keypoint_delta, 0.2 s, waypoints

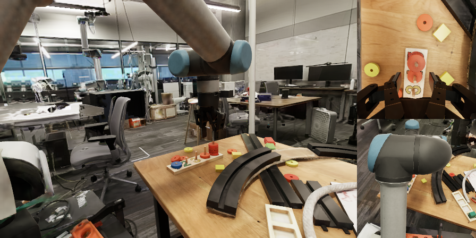R 101 208 651, 0 100 0, 59 -1 -81, 47. Camera 302, -1 22 98, 100 5 0

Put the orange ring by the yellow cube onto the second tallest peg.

R549500525493500488506500511
